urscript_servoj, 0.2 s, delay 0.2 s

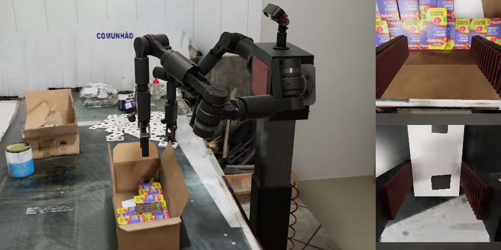R joints -68 66 84 -113 46 117 68, 382 -264 13, 1 0 -100, -31 -95 -1, 49. L joints 4 38 -36 -80 -92 109 -58, 515 390 267, 0 0 -100, 8 -100 0, 66. Camera 506 1777 862, -10 -93 -34, -99 10 0
servoj([-1.1851, 1.1506, 1.4679, -1.9776, 0.8068, 2.0504, 1.1906]) # right
rq_move(110) # right
servoj([0.0626, 0.6717, -0.6295, -1.4001, -1.6086, 1.9026, -1.0164]) # left
rq_move(57) # left

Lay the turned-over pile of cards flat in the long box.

servoj([-1.1781, 1.1483, 1.4727, -1.9845, 0.8151, 2.0642, 1.1963]) # right
rq_move(140) # right
rq_move(51) # left
